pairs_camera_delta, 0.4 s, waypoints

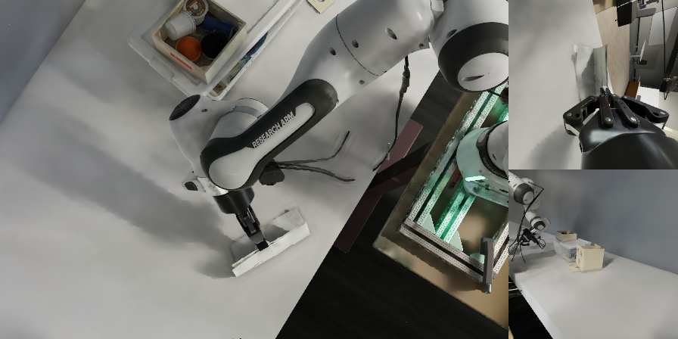R 13 150 1155, 39 76 52, 27 44 -85, 8. Camera 1221, 0 -12 -99

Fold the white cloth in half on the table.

position x=-16 y=-18 z=+14 rotation rx=-1.0 ry=-1.5 rz=-0.1 grip=-8
